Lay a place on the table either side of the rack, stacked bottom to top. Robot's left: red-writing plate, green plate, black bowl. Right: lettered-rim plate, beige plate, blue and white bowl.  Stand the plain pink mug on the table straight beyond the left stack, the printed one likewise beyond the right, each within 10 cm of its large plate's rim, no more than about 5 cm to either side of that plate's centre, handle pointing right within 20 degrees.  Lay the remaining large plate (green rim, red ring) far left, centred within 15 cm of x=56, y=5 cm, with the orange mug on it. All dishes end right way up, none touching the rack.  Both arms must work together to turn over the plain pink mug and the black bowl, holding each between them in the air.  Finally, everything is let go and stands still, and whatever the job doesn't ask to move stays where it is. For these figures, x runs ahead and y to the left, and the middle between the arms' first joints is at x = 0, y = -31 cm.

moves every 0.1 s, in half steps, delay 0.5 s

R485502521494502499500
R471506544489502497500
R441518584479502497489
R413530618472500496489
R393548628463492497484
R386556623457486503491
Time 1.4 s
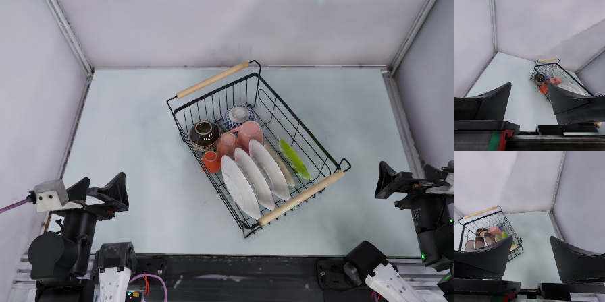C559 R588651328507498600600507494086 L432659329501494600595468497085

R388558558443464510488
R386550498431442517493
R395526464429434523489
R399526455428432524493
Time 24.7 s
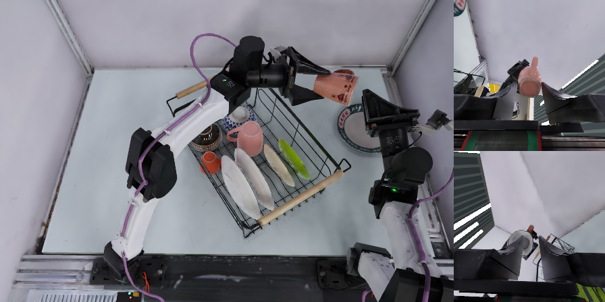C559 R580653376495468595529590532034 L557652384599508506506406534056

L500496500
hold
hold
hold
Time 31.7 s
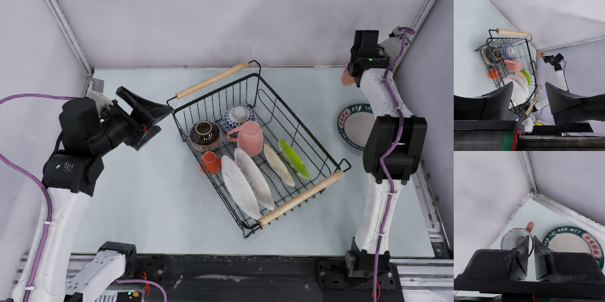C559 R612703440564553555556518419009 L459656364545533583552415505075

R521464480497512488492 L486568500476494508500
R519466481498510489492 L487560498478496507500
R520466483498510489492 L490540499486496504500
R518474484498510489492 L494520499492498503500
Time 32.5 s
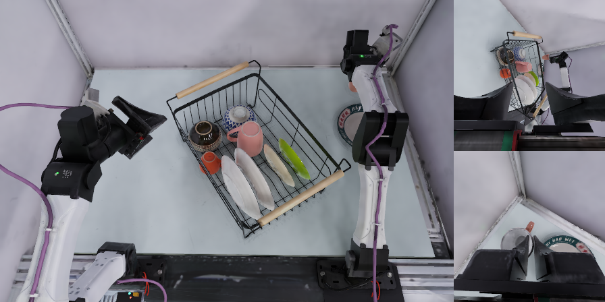C559 R618709443574549546552501415009 L454665363539542582557419515075

R499492498 L501492502
R497492499 L501492502
R497494499 L501492502
R497492499 L501492502
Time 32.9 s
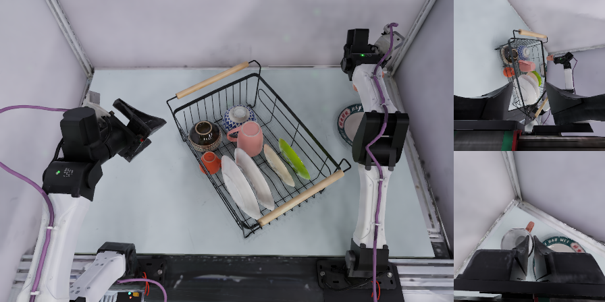C559 R619707442577547543550499413009 L454667363538544581558420516075

R500490500 L501492502
R499486503 L501492502
R499484506 L503492501
R499488506 L503492501
R499496503 L501492502
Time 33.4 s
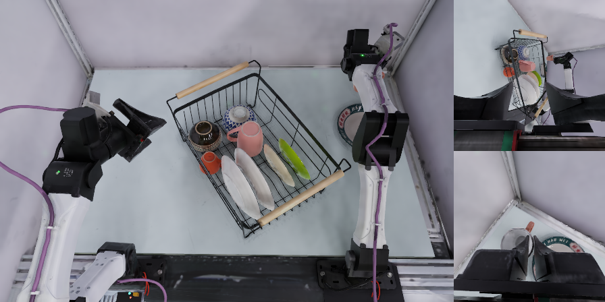C559 R619708441577548542550497413009 L454667363538544581558420517075

L501492502
R498504501 L501492502
R498504501 L501492502
R498504501 L501494502
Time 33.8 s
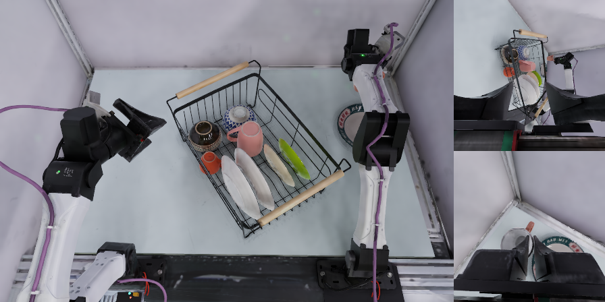C559 R620706441577547543550499413009 L454667363538545581558420517075

R498504501
R498504501
R498504501
R498504501
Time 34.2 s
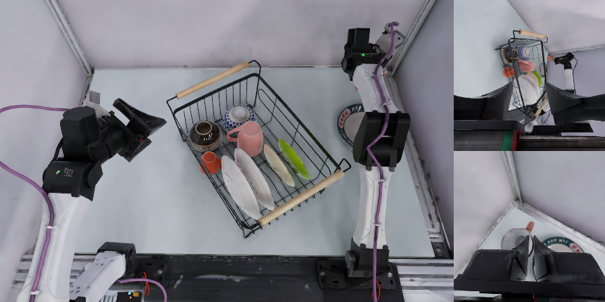C559 R620705442577546544550500413009 L454666363538544581558420516075

R500504500
R497528502496498509492
R496550505494498518492
R497558507494498518492
R503564508498500515492
R506574506496502509492
R507582503493504507492
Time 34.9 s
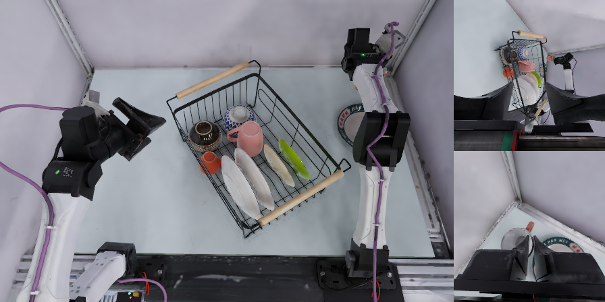C559 R619706442576547544550500414009 L454666363538544581558420516075

R507588500492504505492
R506586499492504505492
R506582499492502505492
R506574499493502504492
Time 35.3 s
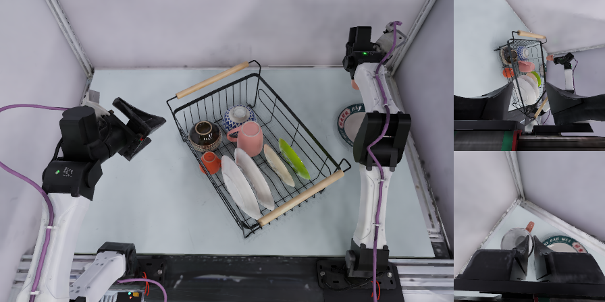C559 R618706442573550546552504414009 L454666363538543581558420516075

R507562503496502505518
R507554503496504505518
R507548503496504505517
R508552497493504504500
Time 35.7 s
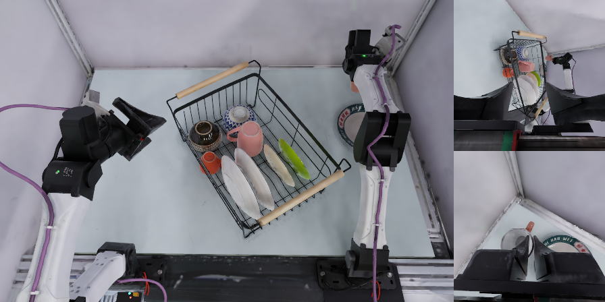C559 R618710442573551545551502414009 L454666363539543581558420516075

R507554496490502504500
R504554495489502502500
R500542496489500502500
R495504489489498502500
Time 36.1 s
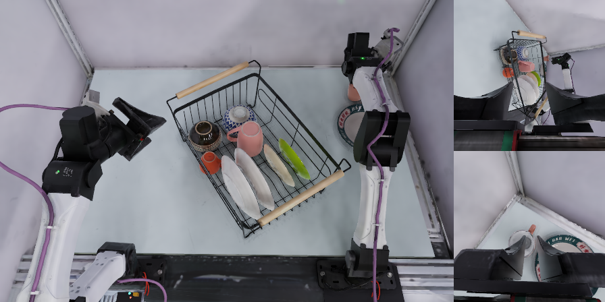C559 R618711443573551546551505414026 L454666363539543581558420516075

R493464481487498501500
R468424471489492505500
R442406460488486507500
R397424425474464519500
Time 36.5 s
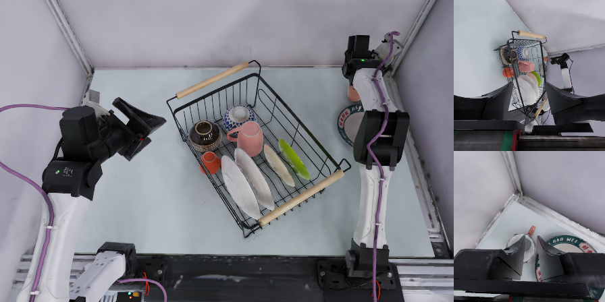C559 R620717443573553543550502413026 L454666363539543581558420516075

R362414400466444528500
R335400381465430534500
R329394376466424536500
R336414369465422534500
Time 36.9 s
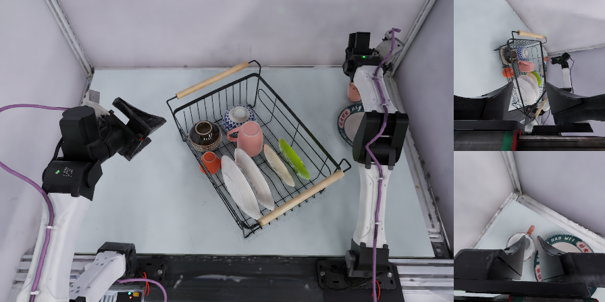C559 R619713441572555542550500414026 L454666363539543581558420516075

R341442358462420533500
R343460350459418533500
R344460347462418533500
R346454346468418532505
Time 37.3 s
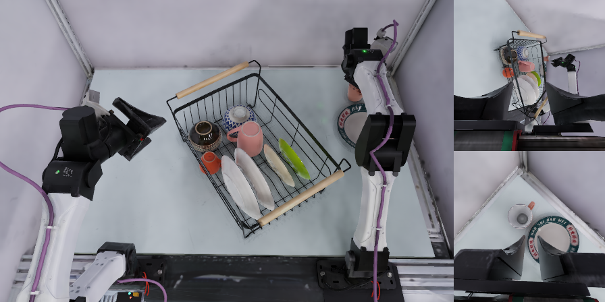C559 R601702428552571548570498429026 L454666363539543581558420516075

R348452342471418532505
R352454338472420534500
R355458338473420536500
R357466334473420536500
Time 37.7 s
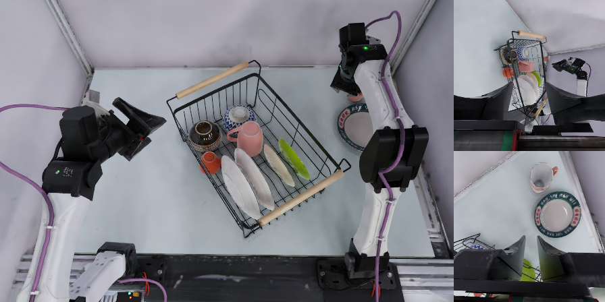C559 R580694410522585548590502456026 L454666363539543581558420516075

R358470332473418536500
R359472331473418536500
R361472332473418536500
R372476339474424535500
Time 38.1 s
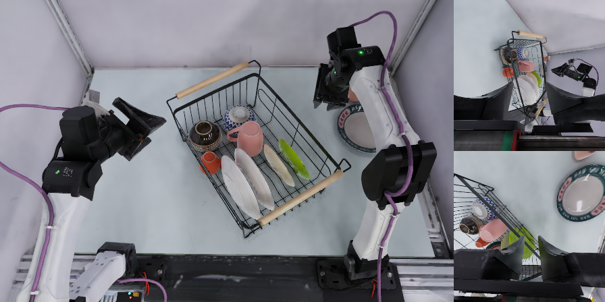C559 R557687389489591539598516492031 L454666363539543581558420516075

R382480345476428534500
R411482372481442526500
R436482396487454520500
R466482430492470514500
